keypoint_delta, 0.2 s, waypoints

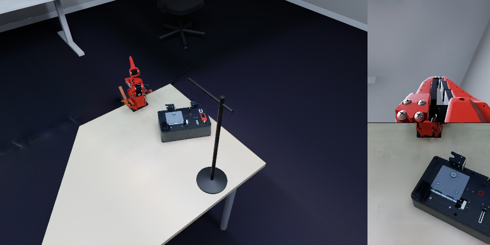R -269 763 1202, -20 -87 45, -25 49 84, 0. Camera 1074, 0 71 70, 100 0 0

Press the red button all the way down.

R504490493506490479504491489
